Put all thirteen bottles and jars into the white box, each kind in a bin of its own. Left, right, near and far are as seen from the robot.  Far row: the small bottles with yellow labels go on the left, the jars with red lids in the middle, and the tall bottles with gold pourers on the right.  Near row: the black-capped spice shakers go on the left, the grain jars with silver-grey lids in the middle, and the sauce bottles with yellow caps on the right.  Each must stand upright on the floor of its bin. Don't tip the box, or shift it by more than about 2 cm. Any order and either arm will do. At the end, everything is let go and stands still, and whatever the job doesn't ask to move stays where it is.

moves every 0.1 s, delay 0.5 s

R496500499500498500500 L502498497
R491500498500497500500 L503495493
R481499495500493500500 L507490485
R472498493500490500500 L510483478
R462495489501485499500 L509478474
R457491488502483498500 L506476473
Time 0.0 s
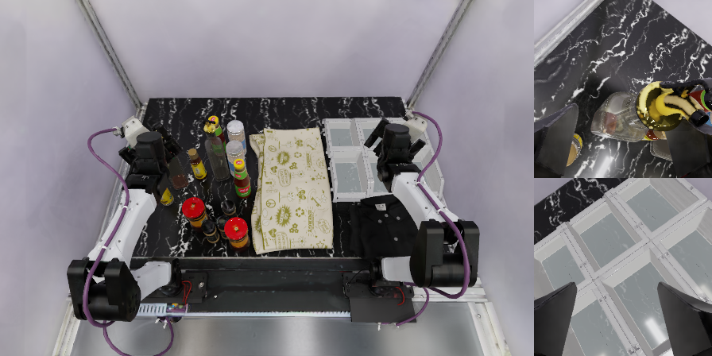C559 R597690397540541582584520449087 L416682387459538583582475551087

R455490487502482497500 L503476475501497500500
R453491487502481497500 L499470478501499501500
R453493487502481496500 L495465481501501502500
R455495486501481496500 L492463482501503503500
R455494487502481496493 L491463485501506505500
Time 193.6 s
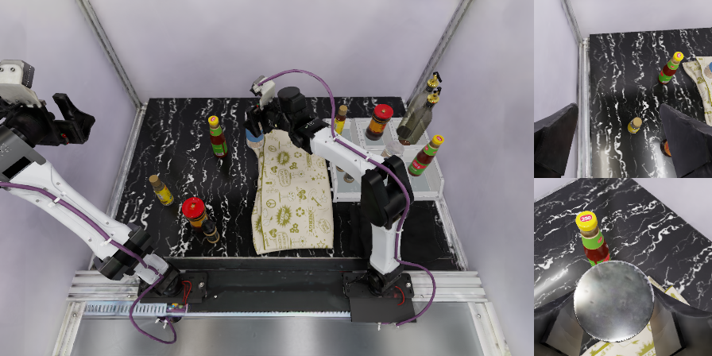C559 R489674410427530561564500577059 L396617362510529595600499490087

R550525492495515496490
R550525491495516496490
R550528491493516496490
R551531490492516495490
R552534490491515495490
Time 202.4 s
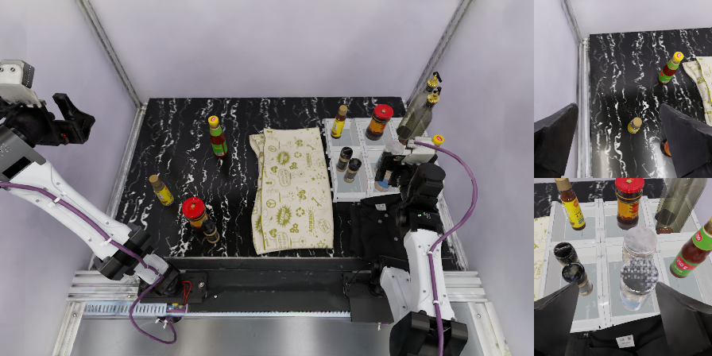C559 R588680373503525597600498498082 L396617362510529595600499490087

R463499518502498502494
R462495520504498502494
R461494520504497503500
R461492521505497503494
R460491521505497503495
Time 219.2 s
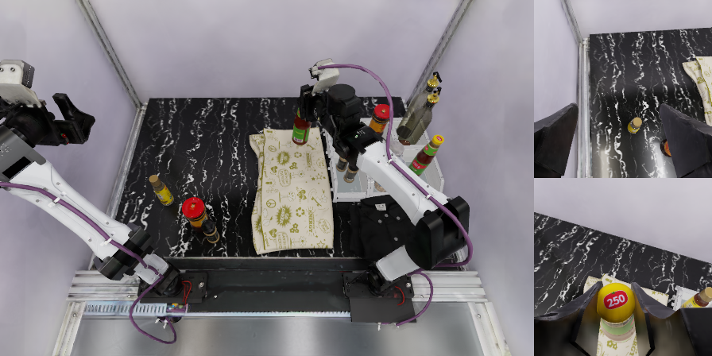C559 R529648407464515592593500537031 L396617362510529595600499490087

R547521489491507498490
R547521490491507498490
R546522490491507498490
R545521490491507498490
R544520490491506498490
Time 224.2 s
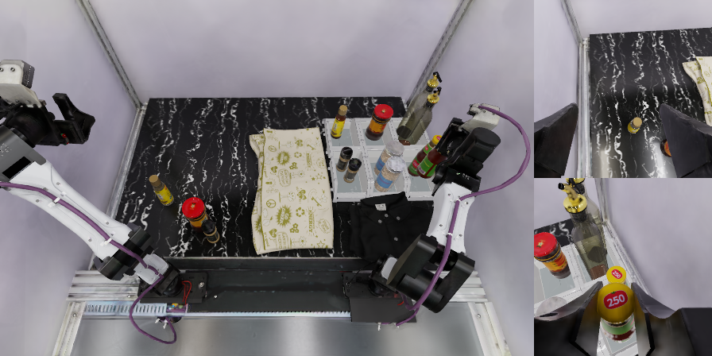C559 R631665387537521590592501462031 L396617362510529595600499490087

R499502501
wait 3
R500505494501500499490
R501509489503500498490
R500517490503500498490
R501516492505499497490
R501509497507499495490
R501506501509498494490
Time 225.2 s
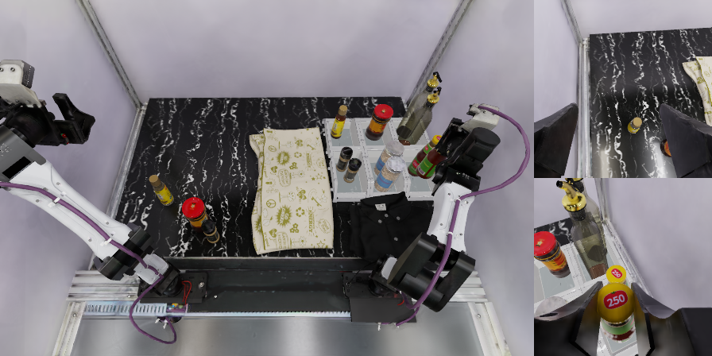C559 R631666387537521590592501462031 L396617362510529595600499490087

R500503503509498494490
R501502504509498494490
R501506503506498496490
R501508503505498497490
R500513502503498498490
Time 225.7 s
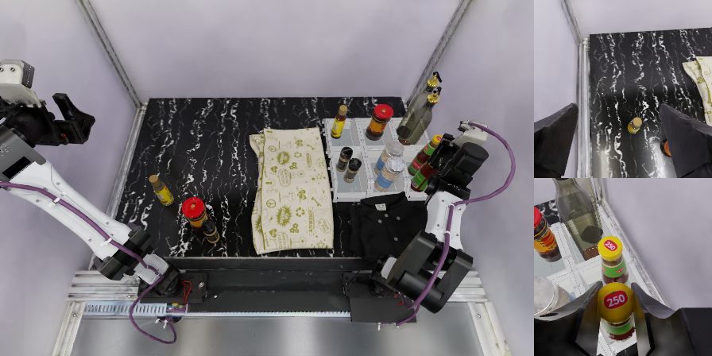C559 R631681383538526589592502460031 L396617362510529595600499490087

R500520501502498499490
R497529496495499503490
R494537491488499508490
R494531490487499508525
R494531490488499508525
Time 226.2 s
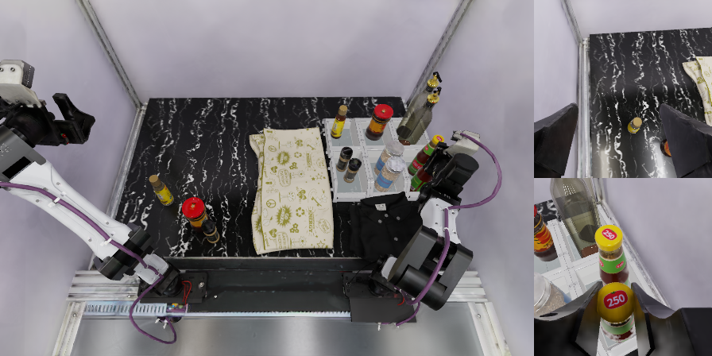C559 R631687384538521590592501461031 L396617362510529595600499490087

R494531490488499508524
R494528491489499507500
R495527491489499507500
R495527491489499507500
R495526491490499506500
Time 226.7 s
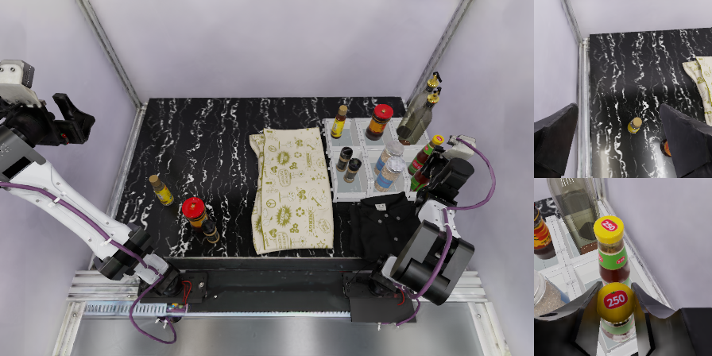C559 R631691384538521590592501461053 L396617362510529595600499490087

R495510491493499504500
R495495492497499502500
R493477490501498499500
R491460489506498495500
R484456485507496495500
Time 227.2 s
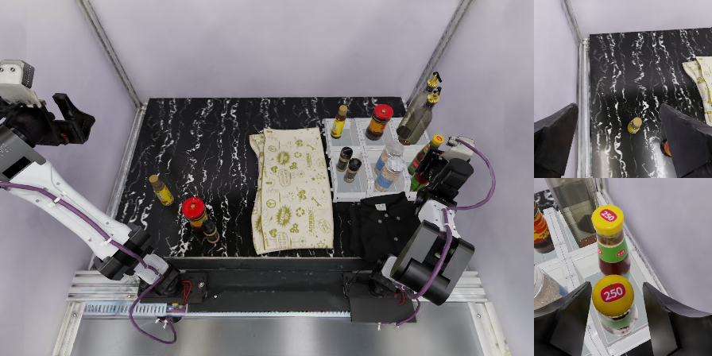C559 R630693383537526589592502461056 L396617362510529595600499490087

R477462482505494496500
R468479479500491498500
R462493479496489501500
R455505480493487502500
R450515482491485503500
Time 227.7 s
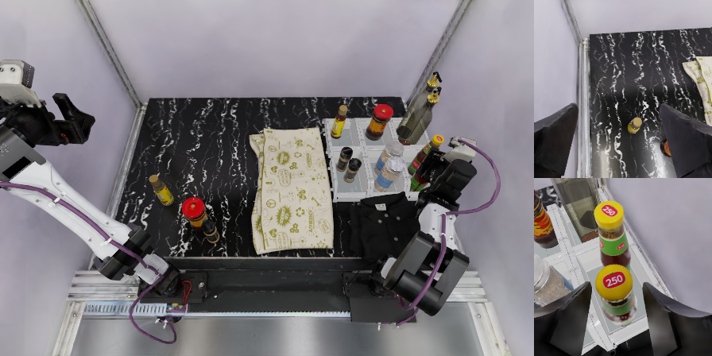C559 R628686379537522590592502462056 L396617362510529595600499490087

R447520484490484504500
R446526484489483504500
R447531484488483504500
R448533484487484504500
R448535484487484504500
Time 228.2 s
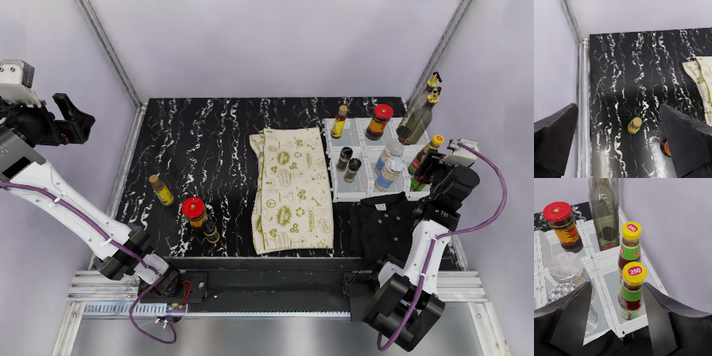C559 R617675371528515595596499471056 L396617362510529595600499490087

R449534484487484503500
R452535484486486503500
R454535483486487502500
R456533483487489501500
R459531482487490500500
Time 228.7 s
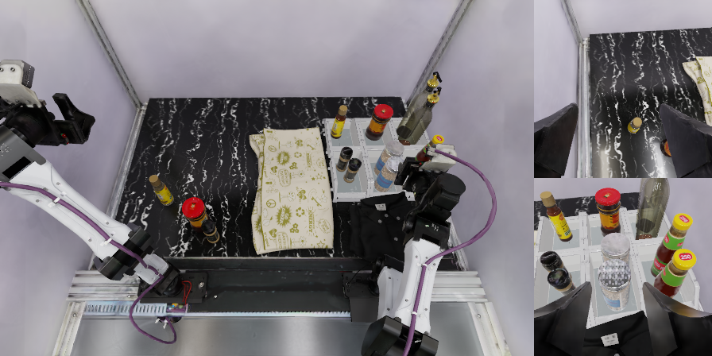C559 R597674366508517598600499492056 L396617362510529595600499490087

R461531483487491500500
R463531484487492499500
R464528484488493499500
R465526485489493498506
R466525486490494498506
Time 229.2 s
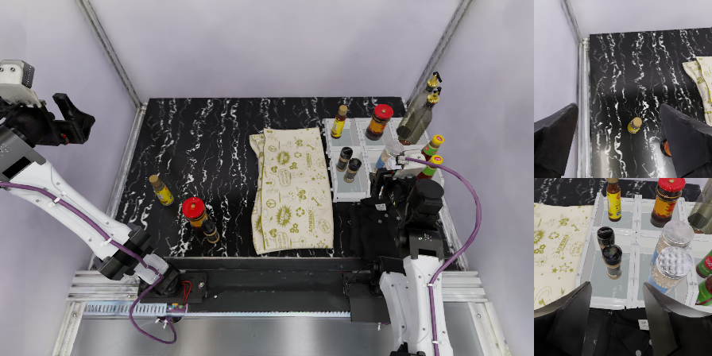C559 R576678361484524596599499517056 L396617362510529595600499490087

R467524488490494497500
R466524489490494496500
R465522489491494496500
R464518490493494496500
R462512491495493497500
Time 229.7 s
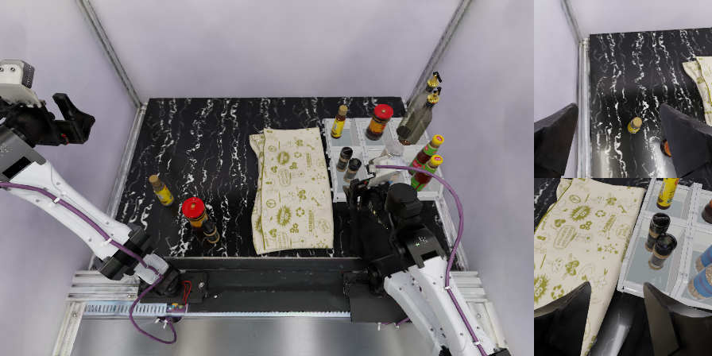C559 R557682355465531588593500537061 L396617362510529595600499490087

R461507493497493498500
R460502493498492499500
R457498493499492500500
R455495493499491501500
R454495493499490501500
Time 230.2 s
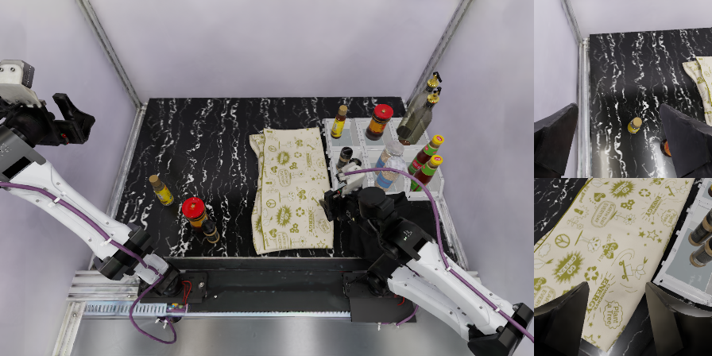C559 R541690349452543577585500553061 L396617362510529595600499490087

R454496493499490501500
R453496491499489501500
R451497489499488501500
R449495487499487502500
R448496487499486502500
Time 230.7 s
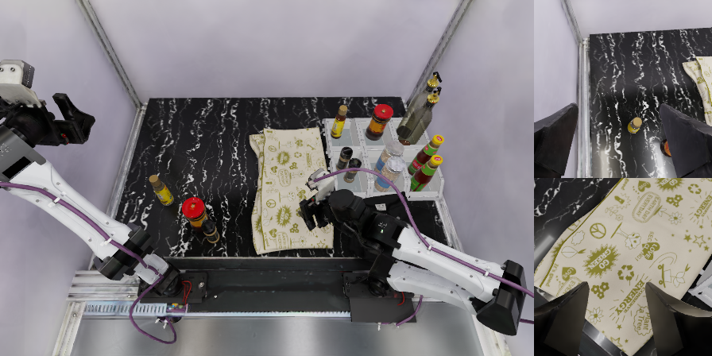C559 R525694345443549566575499566061 L396617362510529595600499490087

R448498486499485501500
R449499485499485500500
R448499484500484500500
R448499484500483500500
R449500484500483500500
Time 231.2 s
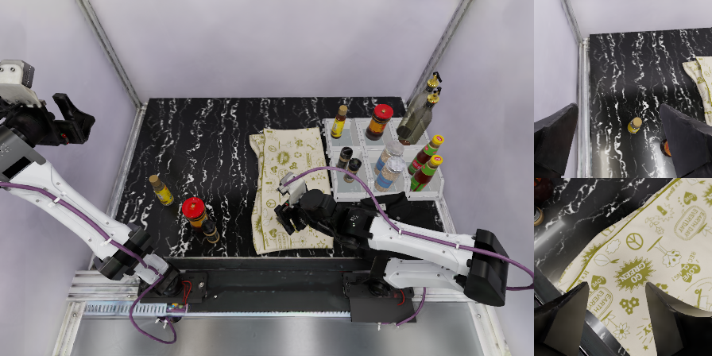C559 R508697341436554555565499576061 L396617362510529595600499490087

R450500484500484500500
R453500484500485499500
R463499486501487500500
R469500488501489500500
R475501489501490500500
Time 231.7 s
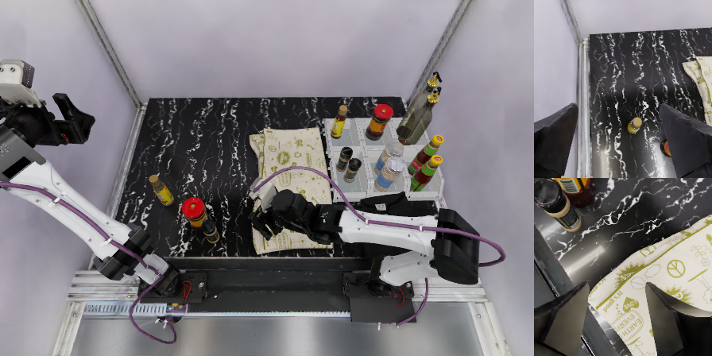C559 R490699337429557542551501586061 L396617362510529595600499490087

R476501490501491500500
R478500490501492500500
R482500490501493501500
R484499491501494501500
R484499492501495501500
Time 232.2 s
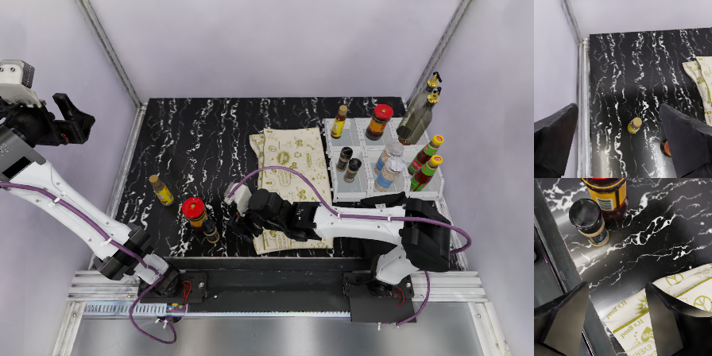C559 R478701335425558532540501591061 L396617362510529595600499490087

R484499492501495500500
R484499492501495500500
R486500492501495500500
R489500492501496500500
R492500493501496500500
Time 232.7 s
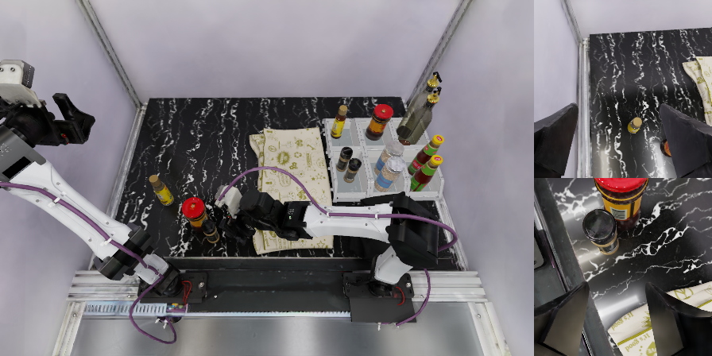C559 R472702333423558528535501594061 L396617362510529595600499490087

R493500493501497500500
R494499494501497501500
R494499494
R494499494
R495500494
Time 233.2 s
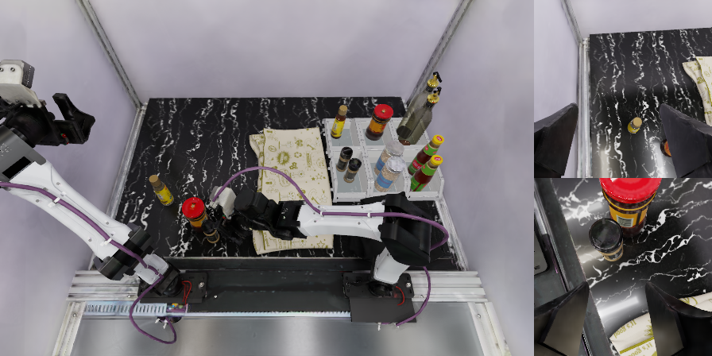C559 R469702333423558526532501595061 L396617362510529595600499490087

R497500496
R498499499
R499498501
hold
hold
hold
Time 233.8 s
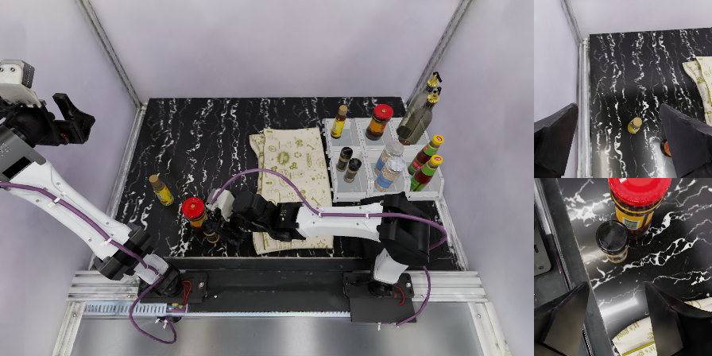C559 R468702331422558524530500595061 L396617362510529595600499490087

hold
R493502502500500501500
R486503505501500502500
R475512507
R469519509
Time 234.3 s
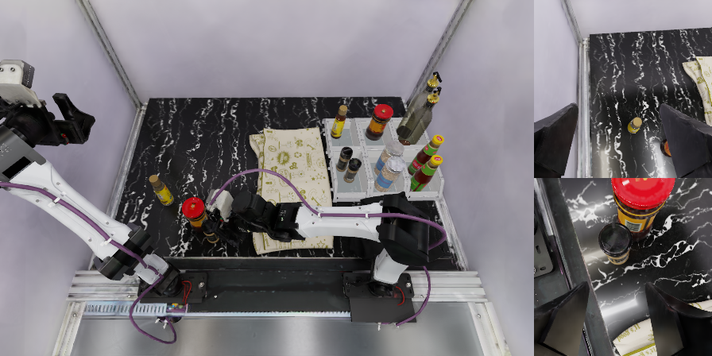C559 R467702331421557524530500595061 L396617362510529595600499490087

R467522510
R468522509
R474514507
R479507505
R489502502500500501500
R497500500500500500500
hold
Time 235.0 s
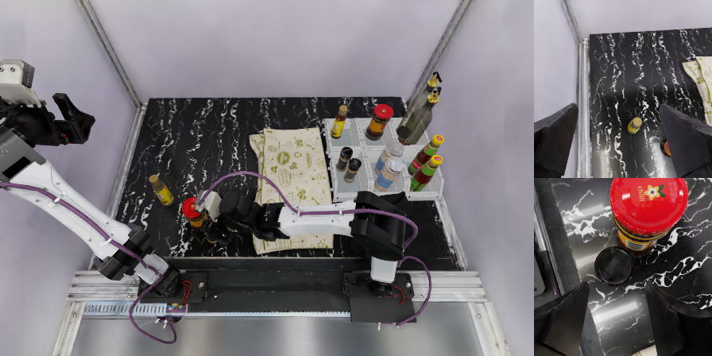C559 R457711334422558524530500596061 L396617362510529595600499490087

R502501498
R502501498
R502501498
R502501498
R502501498500500499460
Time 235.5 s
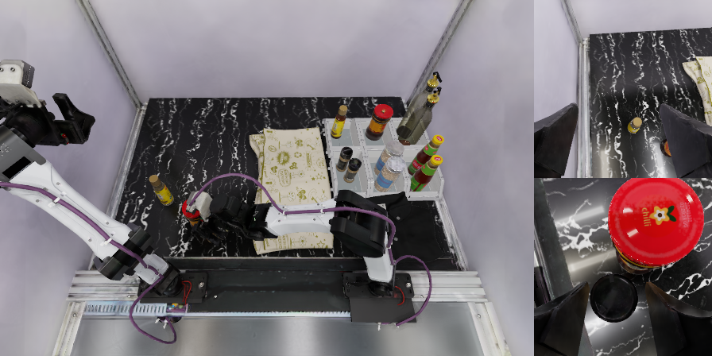C559 R452713336421557524530500596061 L396617362510529595600499490087

R503502499500500499460
R503501499500500499460
R503501500500501499461
R503501500500501499461
R503501499500500499461
R501496499500500500490
R500489500500500502490
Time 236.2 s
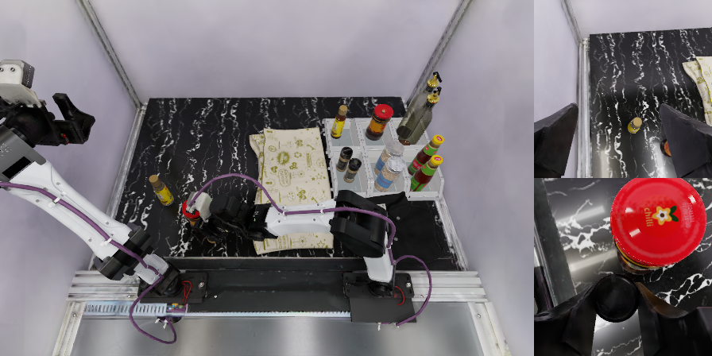C559 R452713336421557524529500596040 L396617362510529595600499490087

R502472499
R504455499
R513451503501503502490
R517446510501505505490
R524446516502508507490
R531451522502511506490
R537460527501513505490
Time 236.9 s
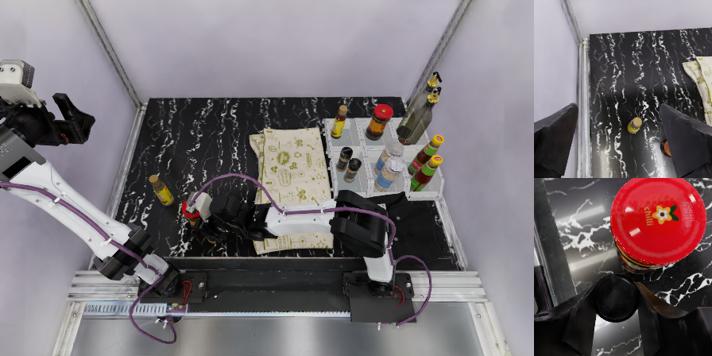C559 R453713335423559524529500596040 L396617362510529595600499490087

R544469531501515503490
R546475531500516502490
R545477528500515501490
R546478527500515502490
R547480527501515502490
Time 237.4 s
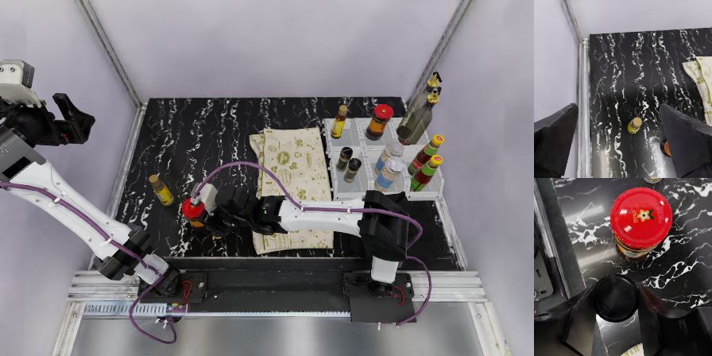C559 R461697336422556527533500595040 L396617362510529595600499490087

R548483526501515502490
R549485526501515502490
R548487526501514503490
R548489526500514503490
R548490525500514502490
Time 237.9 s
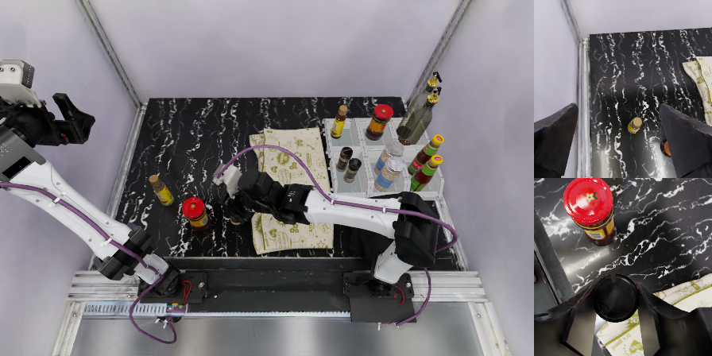C559 R476690344427557537545500589040 L396617362510529595600499490087

R547490524500513502490
R547491522501512502490
R547492521501511502490
R547493520501511502490
R545493520501510502490
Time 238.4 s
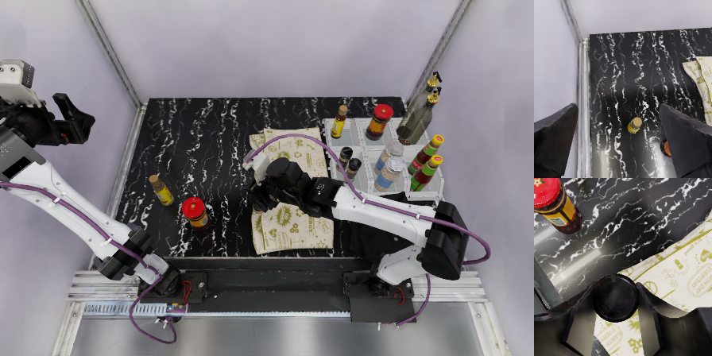C559 R494686352433557548558499582040 L396617362510529595600499490087

R545494519501509501490
R545495519501508501490
R544496518501508501490
R544496517501508501490
R544496517501507500490
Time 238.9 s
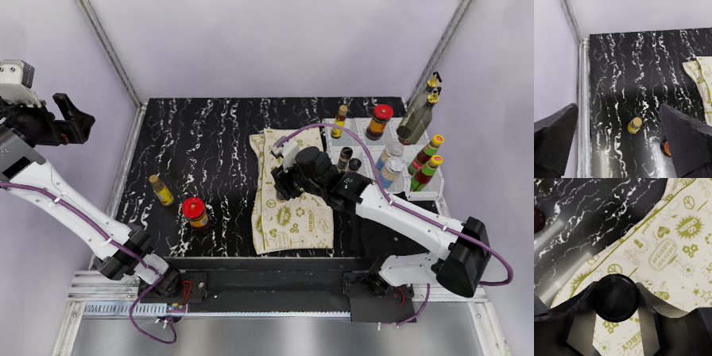C559 R512683360441556558570500571040 L396617362510529595600499490087

R543496517501507500490
R543498517501507500490
R543498516501507501490
R542498516501506501490
R542502515501506501490
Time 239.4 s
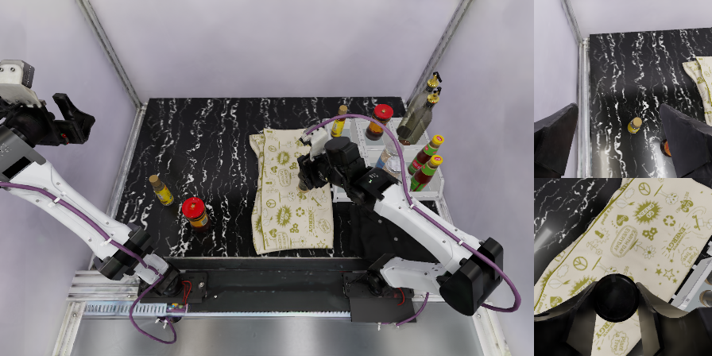C559 R530681367450556566579500561040 L396617362510529595600499490087

R540506515500505500490
R536508513500504500490
R526507510500503500490
R521507509500502501490
R517508508
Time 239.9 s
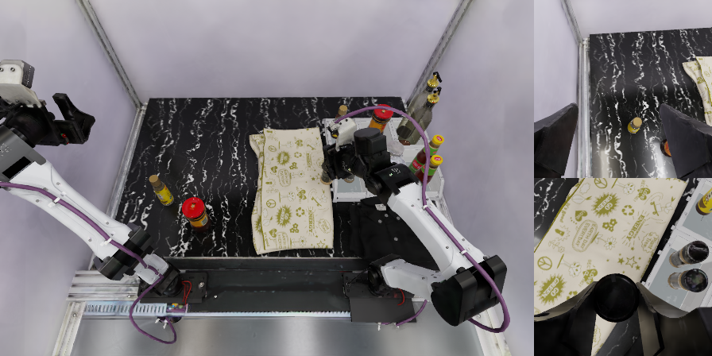C559 R548680374459557572587500550040 L396617362510529595600499490087

R517509508500501501490
R514509508
R511508508500501501490
R509506508
R510505509
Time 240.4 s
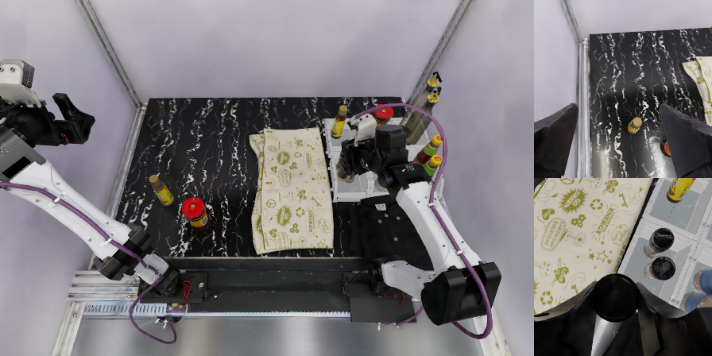C559 R559681377464557574590500544040 L396617362510529595600499490087

R509505509501501501490
R509505509
R508504509
R507503508
R504502508
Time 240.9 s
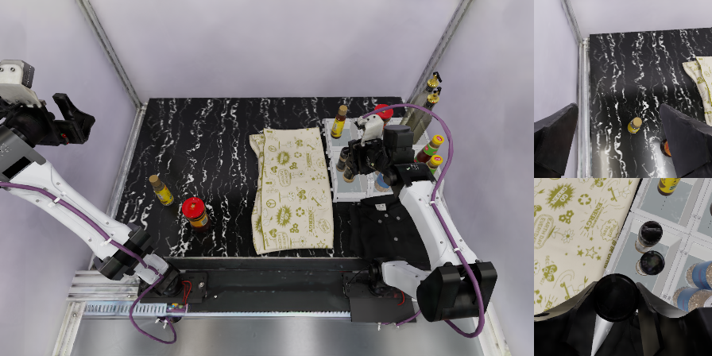C559 R564684378467559574591500541040 L396617362510529595600499490087

R502501507
R501501507
R502501507
R502501507
R502501506
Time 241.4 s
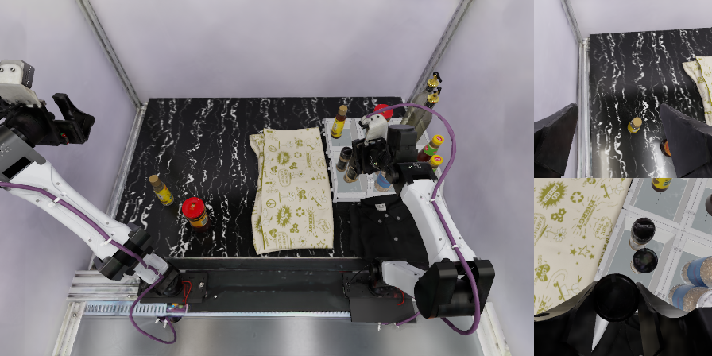C559 R567685379468559574592501540040 L396617362510529595600499490087

R501500505
R499498503
R499497502
hold
hold
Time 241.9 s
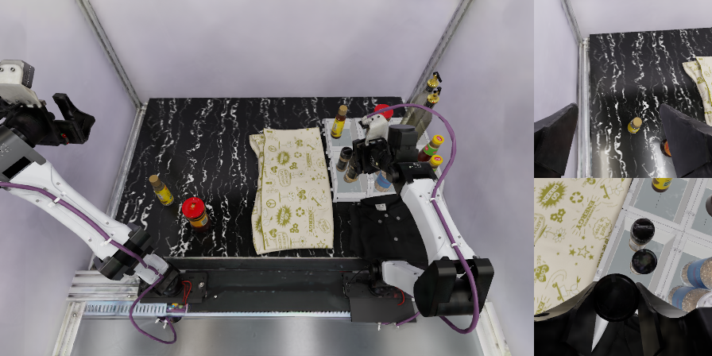C559 R567686380467559574592501540040 L396617362510529595600499490087

hold
hold
R499507502500501500490
R498513505
R497525507501501499490
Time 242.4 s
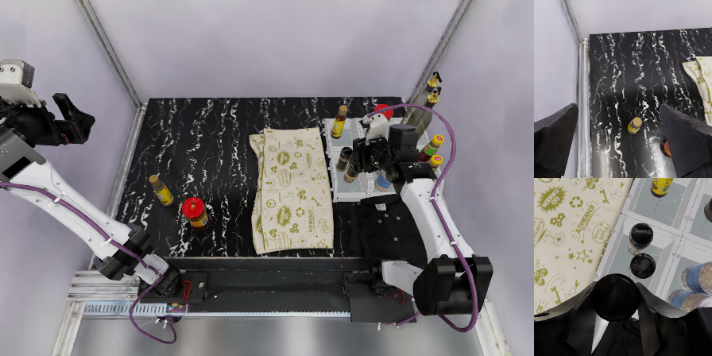C559 R567685381466557575591501541040 L396617362510529595600499490087

R496534507
R497539507
R498539507503502499490
R498533509505502500490
R498527511506502500490
R498519511506502500490
R498515510505502500490
R498515507504502500490
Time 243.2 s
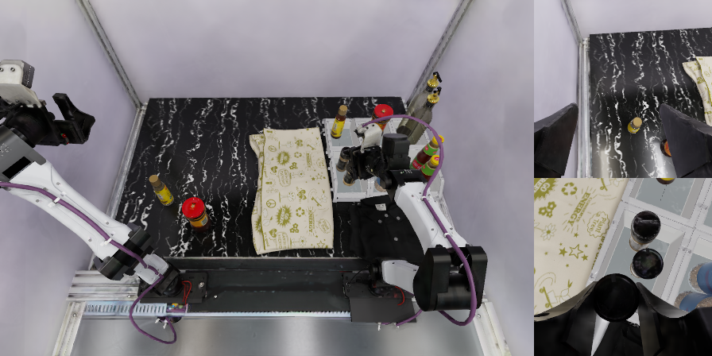C559 R566700381466560573591502541040 L396617362510529595600499490087

R499518504502502500490
R499515499499502500490
R500510494495502499490
R500510490493502499517
R500510490493502499517
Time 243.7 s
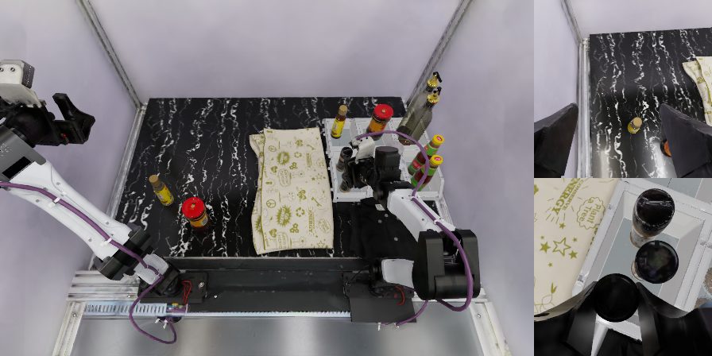C559 R566711382466558574591500541040 L396617362510529595600499490087

R500510490493502499516
R500509491494502499500
R500508492494502499500
R500508492494502499500
R500507493495502499500
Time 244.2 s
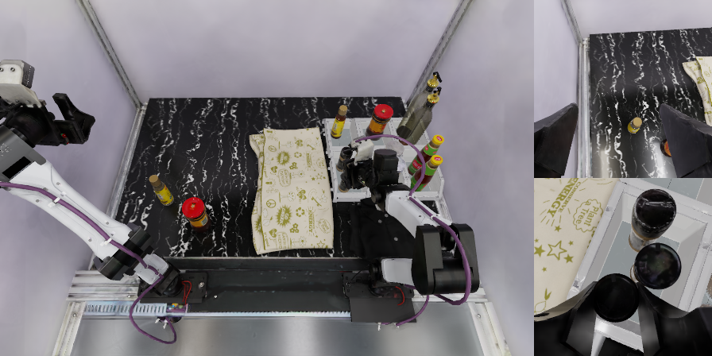C559 R566713383466556575591500541054 L396617362510529595600499490087

R503494493498502500500
R504481492
R507467487502501500500
R509456483504500500500
R506454477504498500500
